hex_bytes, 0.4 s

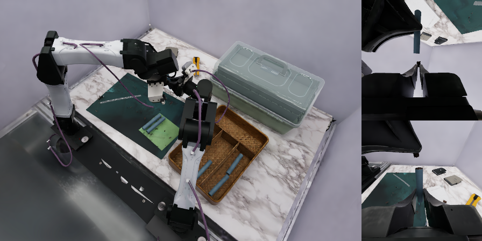R -47 687 620, -80 -12 59, 59 -3 80, 17. L -79 597 620, 20 75 63, -97 23 2, 4. Camera 831, 0 85 52, 100 0 0

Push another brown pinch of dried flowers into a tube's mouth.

7FD7FD808800800800E1380E7FC81580381280AFFF
